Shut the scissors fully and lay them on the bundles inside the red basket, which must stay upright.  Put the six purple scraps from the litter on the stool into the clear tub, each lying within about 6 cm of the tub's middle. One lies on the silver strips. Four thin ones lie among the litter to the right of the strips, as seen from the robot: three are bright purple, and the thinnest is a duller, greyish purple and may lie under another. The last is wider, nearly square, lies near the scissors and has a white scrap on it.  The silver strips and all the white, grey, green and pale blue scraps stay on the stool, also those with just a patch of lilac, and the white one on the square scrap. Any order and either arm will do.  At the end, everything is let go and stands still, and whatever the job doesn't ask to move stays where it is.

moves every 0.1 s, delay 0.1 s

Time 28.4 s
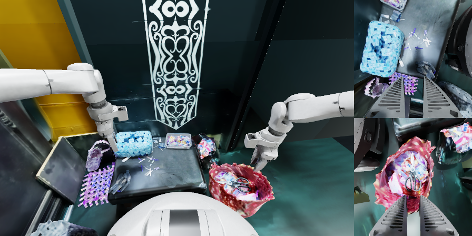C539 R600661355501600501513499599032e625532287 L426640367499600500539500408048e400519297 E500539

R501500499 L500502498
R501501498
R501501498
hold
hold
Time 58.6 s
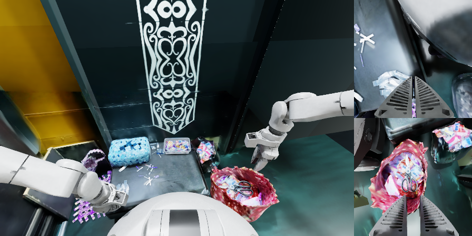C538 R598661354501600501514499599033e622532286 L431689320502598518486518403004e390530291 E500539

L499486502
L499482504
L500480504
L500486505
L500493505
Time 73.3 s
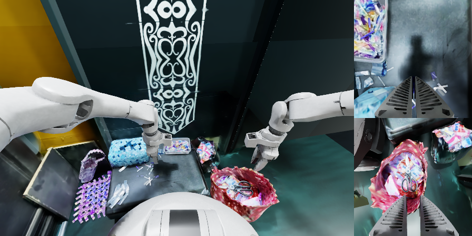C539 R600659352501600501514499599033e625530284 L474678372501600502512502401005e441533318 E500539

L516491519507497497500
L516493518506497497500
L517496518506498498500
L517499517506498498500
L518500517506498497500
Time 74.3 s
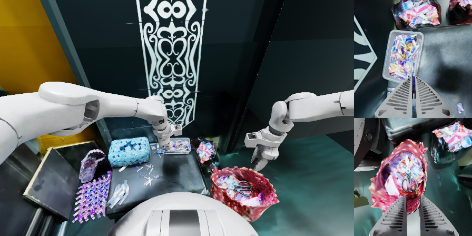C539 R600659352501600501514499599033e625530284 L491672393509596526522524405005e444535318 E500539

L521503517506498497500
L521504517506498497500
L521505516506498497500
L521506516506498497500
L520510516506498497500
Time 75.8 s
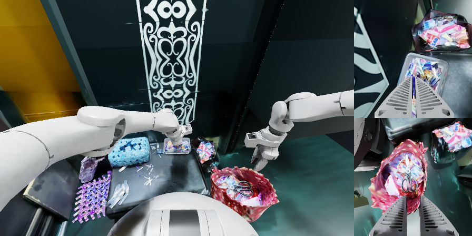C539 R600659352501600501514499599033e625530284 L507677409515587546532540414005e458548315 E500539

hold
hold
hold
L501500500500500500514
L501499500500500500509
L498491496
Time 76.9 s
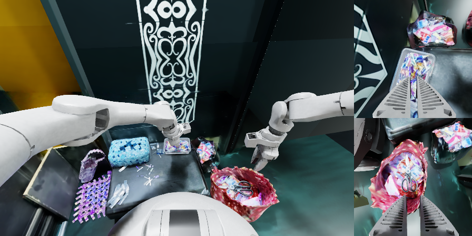C539 R600659352501600501514499599033e625530284 L502670398512592538534533412015e446541317 E500539

L464496447481493505505
L465499447480493505500
L465503446481493504500
L465507446483494504500
L468516451488496503500
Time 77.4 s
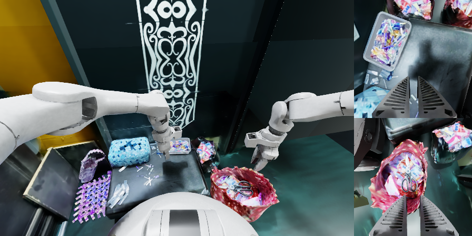C539 R600659352501600501514499599033e625530284 L486670371502600508542506409019e440534317 E500539

L473523457493497502500e483503496
L482526469496498501500e489505497
L492520486
L498511494
L497506495
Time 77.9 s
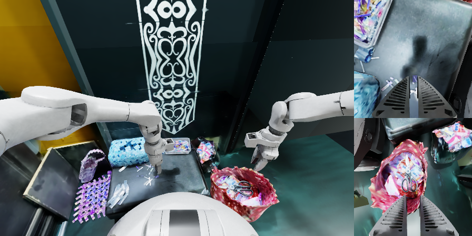C539 R600659352501600501514499599033e625530284 L476680357500600499545499411019e435536316 E500539

L499501498
L499501498
L499501498
L499501498
L499501498
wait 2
L499507498
L499512498500499500500
L500510499
L501508500
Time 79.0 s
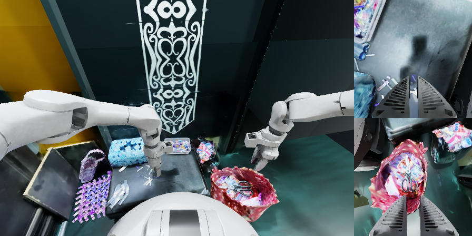C539 R600659352501600501514499599033e625530284 L475683355500600499546499411019e435539316 E500539

L502507501
L501508502
L500507502
L501504501e506497502
L501503501e506497502
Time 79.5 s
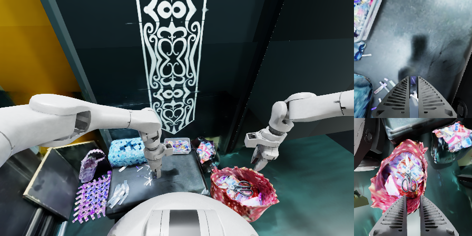C539 R600659352501600501514499599033e625530284 L475687355500600498546499411019e437541316 E500539

L503500506
L502501505
L501502503
L501502501
L501502501
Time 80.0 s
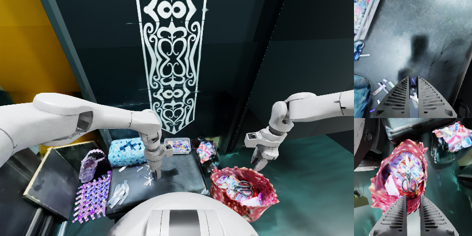C539 R600659352501600501514499599033e625530284 L476689355500600499546499411019e439541316 E500539

L501501502
L500501502
hold
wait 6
L501501502501500500495
L501501502501500500495
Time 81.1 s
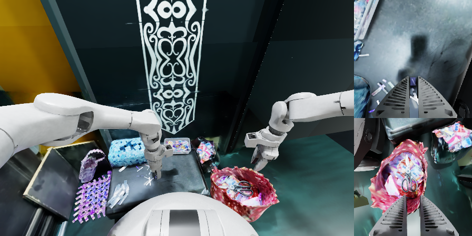C539 R600659352501600501514499599033e625530284 L476689355500600498546499411019e439541316 E500539

L501501501501500500495
L501500500500500500495
L501500500500501500495
hold
hold
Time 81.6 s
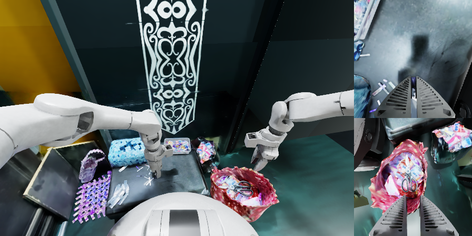C539 R600659352501600501514499599033e625530284 L475689356500600499547499412010e438541316 E500539

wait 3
L501499500
L501497500501500499500
L501495501501500497500
L501494501502500495500
L501494503503500494500
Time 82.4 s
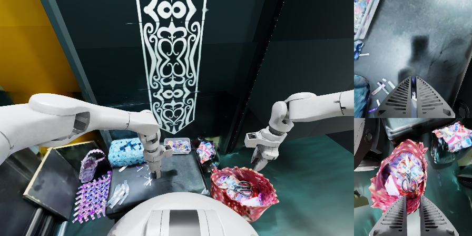C539 R600659352501600501514499599033e625530284 L475688355502600500546499411010e435541315 E500539

L501494504504500494500
L501494504504500494500
L502495504504500494500
L501495506504500494500
L501496505504500494500
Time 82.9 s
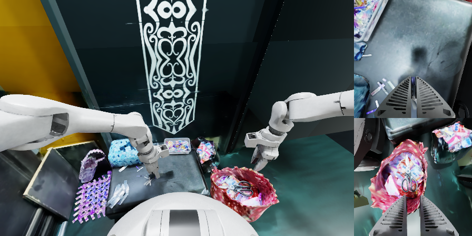C539 R600659352501600501514499599033e625530284 L476687355512599505546499411010e425539312 E500539

L501497504503500494500
L501498503503501494500
L501499501503501494500
L501499501503500494500
L501499501503500494500
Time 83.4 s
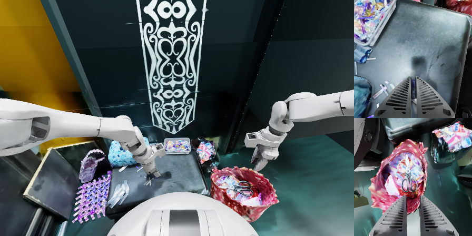C539 R600659352501600501514499599033e625530284 L477685356522597510546498411010e416539309 E500539

L502499501503500494500
L502500501503501494500
L503500501504501494500
L503500501504500494500
L503500501503500494500
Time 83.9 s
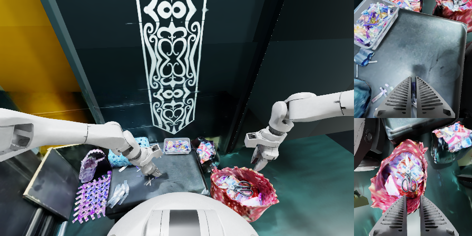C539 R600659352501600501514499599033e625530284 L478685357533593515546499411010e410541304 E500539

L502500501503500494500
L503499501503501494500
L503500501503501495500
L503500501503500496500
L502500501502500496500
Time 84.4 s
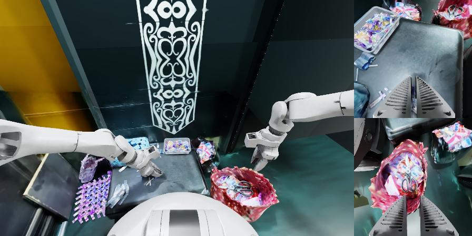C539 R600659352501600501514499599033e625530284 L480685358542589520546498411010e406543301 E500539

hold
hold
hold
hold
L500500501500501500511
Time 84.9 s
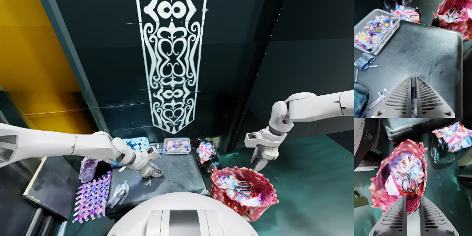C539 R600659352501600501514499599033e625530284 L480685358544587521546498411010e405543299 E500539

L500500500500500500511
L501499501501500500508
hold
hold
hold
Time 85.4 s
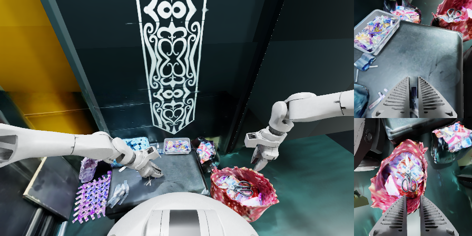C539 R600659352501600501514499599033e625530284 L480685358544587521545499411020e405543300 E500539

hold
L499496500498500503500
L499491499497500506500
L499489501495500511500
L499490501493500514500
L499492500492500515500
L497494500493500516500
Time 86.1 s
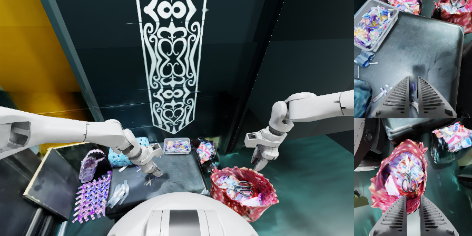C539 R600659352501600501514499599033e625530284 L479682357529595513546498411020e411539305 E500539

L497496499493501515500
L497496499493501514500
L499496499495500510500
L500497498496500508500
L497498497496500508500
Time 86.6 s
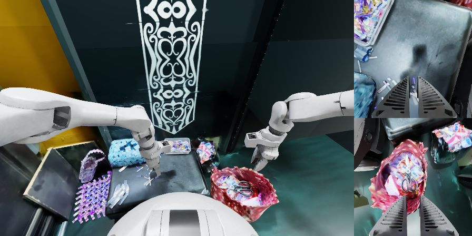C539 R600659352501600501514499599033e625530284 L476681356507600503546499411020e428536314 E500539

L498498497496500507500
L500499498498500503500
L500499498
L499499498
hold
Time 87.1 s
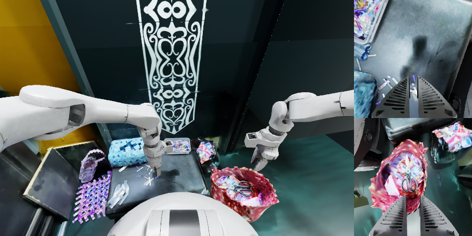C539 R600659352501600501514499599033e625530284 L476681355500600500546500411020e435536316 E500539

hold
hold
hold
hold
L500506500500497501500
L500511500499495501500
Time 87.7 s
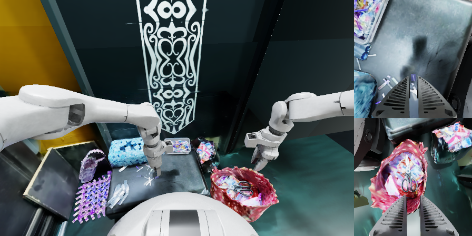C539 R600659352501600501514499599033e625530284 L476681356500600500547500411020e435536316 E500539

L501511498499496500500
L502510497
L502510498
L502509499
L501508499e507501501
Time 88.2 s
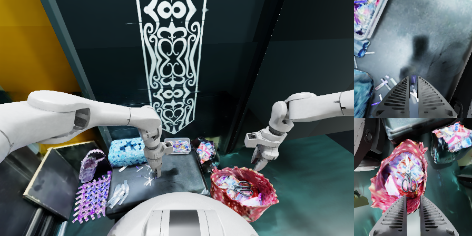C539 R600659352501600501514499599033e625530284 L476685355500600499551499414020e437539316 E500539

L501506500e506499501
L504502504
L503504504
L501505502
L501505500
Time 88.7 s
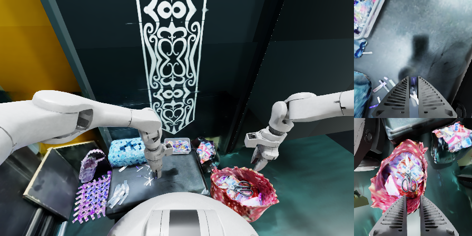C539 R600659352501600501514499599033e625530284 L476687355500600499551499414020e439539316 E500539

L501504500
L501504500
L500503500
L500503500
L500502500
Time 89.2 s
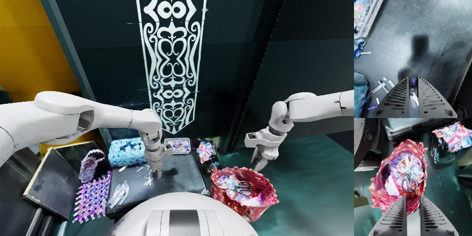C539 R600659352501600501514499599033e625530284 L476688355500600499551499414020e439540316 E500539

L500502500
hold
hold
hold
hold
hold
L500501500
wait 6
L501501500500501500495
L501501500500501500495
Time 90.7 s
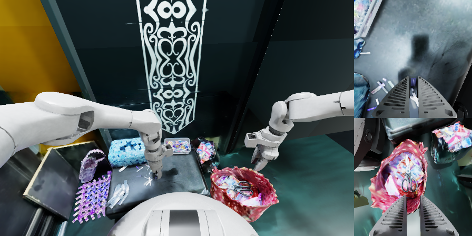C539 R600659352501600501514499599033e625530284 L476689355500600499550499414019e439540316 E500539

L501501499500500500495
L499498500500500500495
L500498500500500500495
L500498501
L500498501
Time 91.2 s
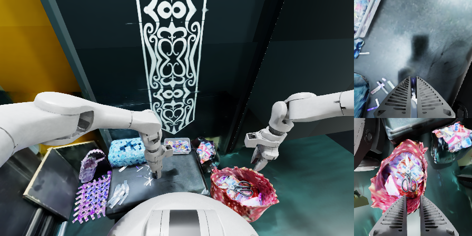C539 R600659352501600501514499599033e625530284 L476689355500600499549499413011e439540316 E500539

L500498501
L500498501
L500498501
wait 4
L500498500500499499500
L500496500501499497500
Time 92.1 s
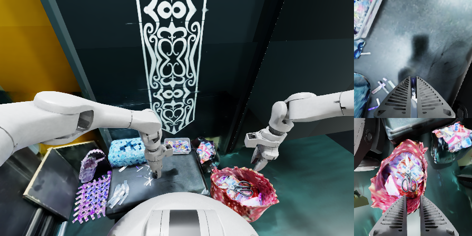C539 R600659352501600501514499599033e625530284 L476688355500600499550499413011e438540316 E500539

L501495501503500495500
L502496501503500494500
L502496501503500494500
L502496503504500494500
L502497504504500494500
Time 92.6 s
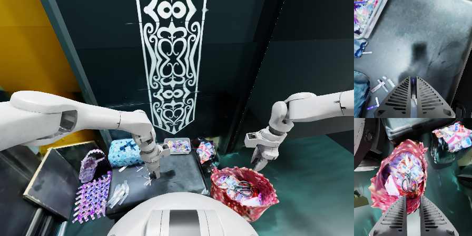C539 R600659352501600501514499599033e625530284 L476687354508600503550498413011e429538314 E500539

L501498504504500494500
L501498504504500494500
L500499503504500494500
L500501501504500494500
L500501500503500494500
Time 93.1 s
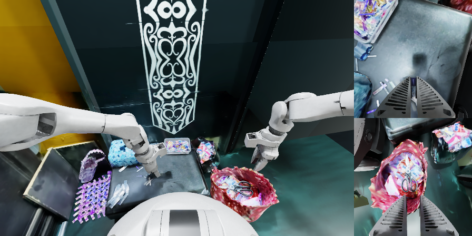C539 R600659352501600501514499599033e625530284 L477685356518598509550499413011e419538310 E500539

L501501500503500494500
L502501500503500494500
L502502500503500494500
L502502500504500495500
L502502499504501495500
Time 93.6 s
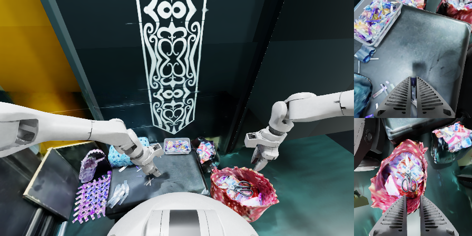C539 R600659352501600501514499599033e625530284 L478684357528595515550499414011e412539306 E500539

L502502499503501494500
L503501500503500494500
L503502500503500494500
L503502500503501494500
L503502500503501494500
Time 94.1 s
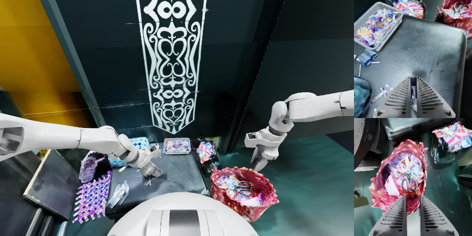C539 R600659352501600501514499599033e625530284 L479684358537591520550499413011e407540302 E500539

L502502500503500495500
L501503499502500496500
L501503498
L500502498
L500502499
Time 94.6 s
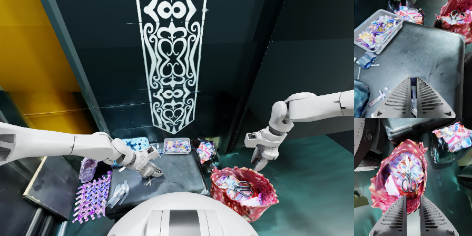C539 R600659352501600501514499599033e625530284 L480684358543587523550498413011e404542299 E500539

L500502499
L500502499
hold
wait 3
L503493505500497500500
L506486511499494500500
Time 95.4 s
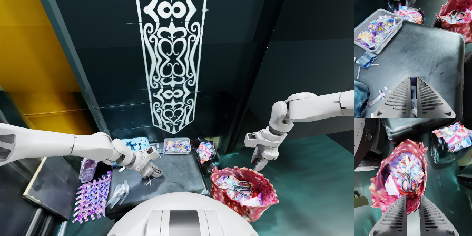C539 R600659352501600501514499599033e625530284 L480684358543587523550499413011e404542300 E500539

L512480524499491499500
L515478534499489498500
L517481539499488498500
L518485541498488499500
L520489541498489499500
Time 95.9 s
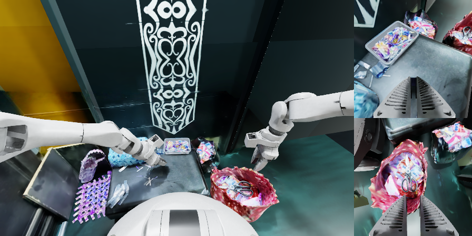C539 R600659352501600501514499599033e625530284 L487676372541587529564495424011e409541304 E500539

L521491541498489499500
L521495540498489499500
L522499538498489499500
L522505537498488498500
L521510535498488498500
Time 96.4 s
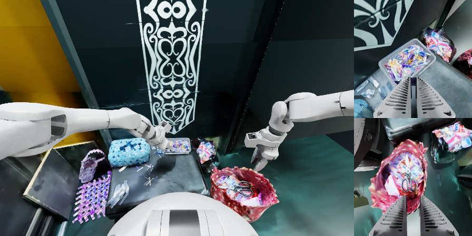C539 R600659352501600501514499599033e625530284 L496672393536587535578492438011e425543312 E500539

L516515523498490499500
L513517513498492499500
L507511504498496499500
L505503500
L503500500
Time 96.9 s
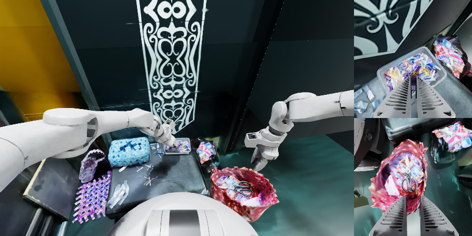C539 R600659352501600501514499599033e625530284 L500678403532587537585490449011e440548314 E500539

L502500500
L502500499
hold
hold
hold
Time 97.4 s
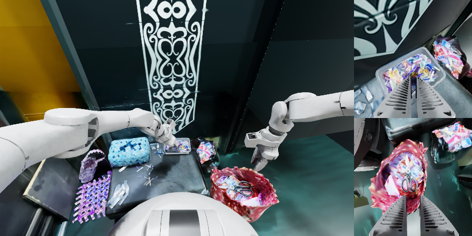C539 R600659352501600501514499599033e625530284 L501678403533587537585489449011e440548314 E500539

hold
L499500500500500500509
L499499500500500500509
L497491496500500500506
L495484493
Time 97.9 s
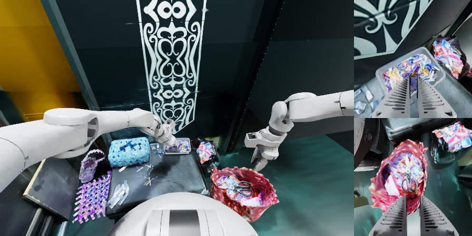C539 R600659352501600501514499599033e625530284 L501678402533587537585489449018e439548314 E500539

L486478482497496502500
L479476471493492503500
L472482461490489505529
L466488456488486507529
L463495455486485507516
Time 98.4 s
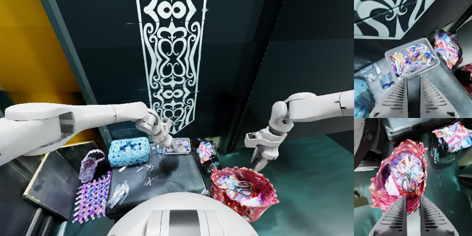C539 R600659352501600501514499599033e625530284 L493669388524592530592488463037e425543312 E500539

L461499457485484507500
L456502461485483508500
L454503465485484507500
L449507471487485506500
L444510475488487507500e497486501
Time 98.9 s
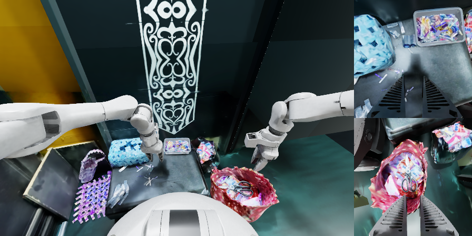C539 R600659352501600501514499599033e625530284 L472669366507599508600494493045e418541309 E500539

L448517482492491505500e497488501
L456515499499495502500
L470519501
L480521498
L491513499
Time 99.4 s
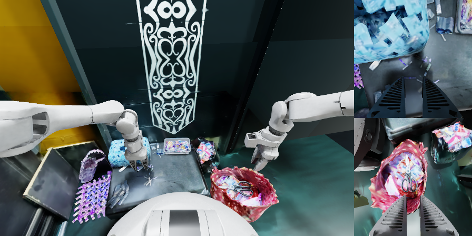C539 R600659352501600501514499599033e625530284 L453678360502600499600498505045e416539308 E500539

L496506499e504497503
L498502500e503495503
L501497506
L502498505
L501499503
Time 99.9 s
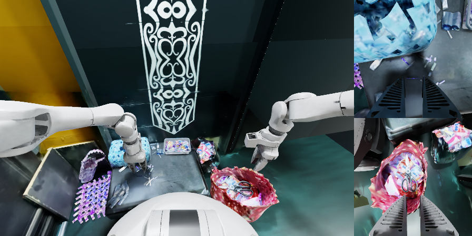C539 R600659352501600501514499599033e625530284 L451681358501600498600499504045e417540309 E500539

L500499503
L499499502
hold
hold
hold
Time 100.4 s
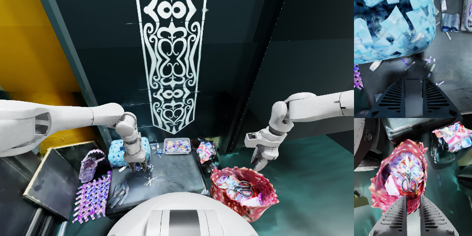C539 R600659352501600501514499599033e625530284 L451680359501600499600499504045e417540309 E500539

hold
L499506500
L498511501
L496512500
L497511498
L498510497
L499509496
